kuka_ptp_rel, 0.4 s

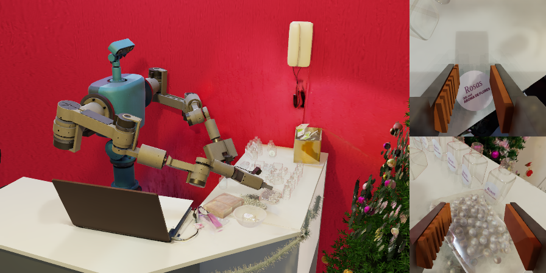R joints -15 88 -15 141 24 -74, 733 -150 53, 72 52 -46, 65 -74 17, 40. L joints 5 107 -44 -67 57 -33, 543 -29 19, 48 -32 -82, -56 -83 -1, 22. Camera 1028 -1679 821, -32 88 -34, 94 34 0

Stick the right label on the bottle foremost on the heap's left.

R: GRIP(38.5)
L: PTP_REL {A1 -7.30, A2 -0.01, A3 -0.40, A4 -6.79, A5 3.38, A6 0.86}
L: GRIP(19.3)
